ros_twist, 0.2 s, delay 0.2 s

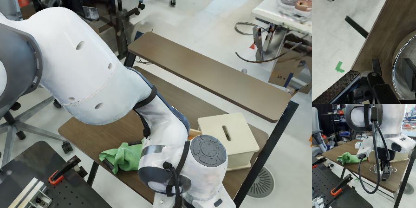R 486 -227 22, 0 0 -100, 82 58 0, 32. Camera 224 -341 805, 47 46 -76, 70 -72 0

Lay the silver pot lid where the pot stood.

twist: {linear: {x: -0.014, y: 0.012, z: 0.059}, angular: {x: 0.04, y: 0.08, z: 0.05}}
gripper: {position: 0.032}
